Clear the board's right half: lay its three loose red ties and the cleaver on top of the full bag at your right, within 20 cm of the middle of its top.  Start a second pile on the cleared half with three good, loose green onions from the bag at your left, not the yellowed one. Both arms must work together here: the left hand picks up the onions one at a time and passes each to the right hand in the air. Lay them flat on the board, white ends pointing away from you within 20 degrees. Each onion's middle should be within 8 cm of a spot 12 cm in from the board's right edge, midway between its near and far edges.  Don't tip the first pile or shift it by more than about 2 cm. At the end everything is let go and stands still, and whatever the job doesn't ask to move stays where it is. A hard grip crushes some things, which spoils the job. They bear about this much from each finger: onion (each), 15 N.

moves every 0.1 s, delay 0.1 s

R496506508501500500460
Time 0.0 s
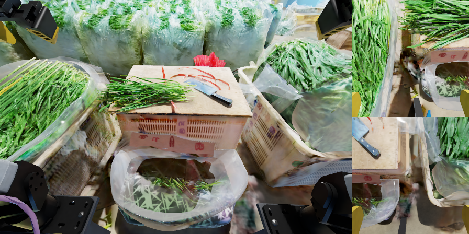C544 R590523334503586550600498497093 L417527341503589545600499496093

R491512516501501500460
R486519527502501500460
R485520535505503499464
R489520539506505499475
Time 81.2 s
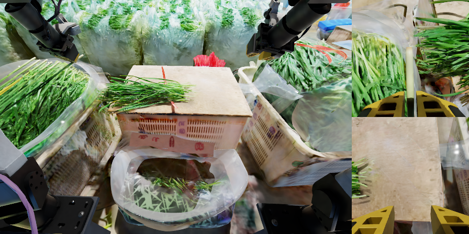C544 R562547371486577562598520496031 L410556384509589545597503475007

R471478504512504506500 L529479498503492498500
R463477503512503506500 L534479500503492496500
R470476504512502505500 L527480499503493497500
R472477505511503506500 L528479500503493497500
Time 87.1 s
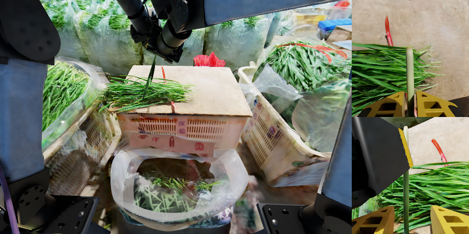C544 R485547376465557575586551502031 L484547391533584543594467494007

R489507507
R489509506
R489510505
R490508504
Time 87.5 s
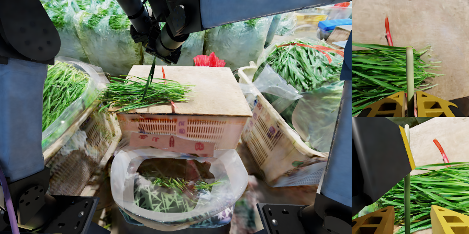C544 R484548377465556575586551502031 L484547391533584543594467494007

R491506503
R492505502
R492505502
R494504502
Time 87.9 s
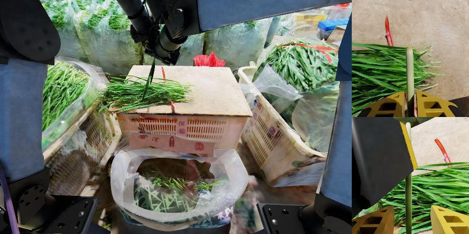C544 R482549377465556575586551502031 L484547391533584543594467494007

R497502502
R499498501500501500477
R500497501500501500477
R501499501500501500490
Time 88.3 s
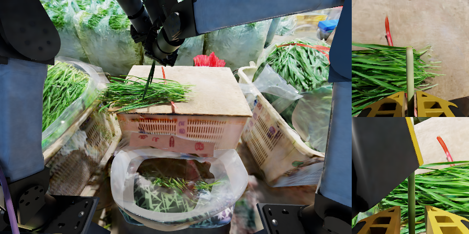C544 R481550378464556575586551503008 L484547391532584543594467495007

hold
R501502499
R501501499
R501501500
R501501499
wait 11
L500501500500500500511
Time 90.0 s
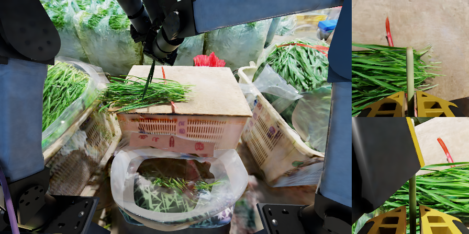C544 R481549378465556575586551502008 L483547391532584543594467495007

L499501500500500500511
L500501500500500500507
L500500499
hold
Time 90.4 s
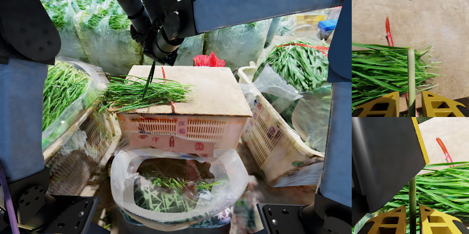C544 R482550377465556575586551502008 L484547391532585543594467495017

hold
hold
hold
L494486499
L488474498
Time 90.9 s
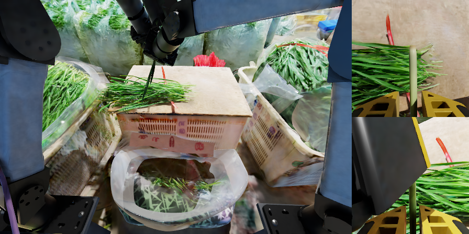C544 R482550377465556575586551502008 L483548390532585542594467495017

L475471495501501501500
L462475493502501503500
L454485489500502505500
R507501502 L452486485501504506500
